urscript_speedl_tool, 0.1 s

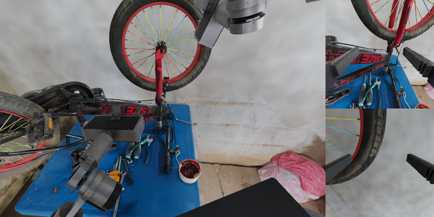R 141 48 596, 1 0 100, 34 -94 0, 92. L -122 359 459, 15 20 97, 99 -10 -13, 75. Base. Head -19 38. Camera 748, 0 62 79, 100 0 0

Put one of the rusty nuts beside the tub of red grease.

speedl(in_tool([-0.222, 0.035, -0.087, -0.01, -0.05, -0.05]), a=5) # right
rq_move(1) # right
speedl(in_tool([-0.191, -0.059, 0.007, 0.40, -0.26, -0.09]), a=5) # left
rq_move(61) # left
set_base([0.000, 0.000, 0.00])
set_head([0.00, 0.00])
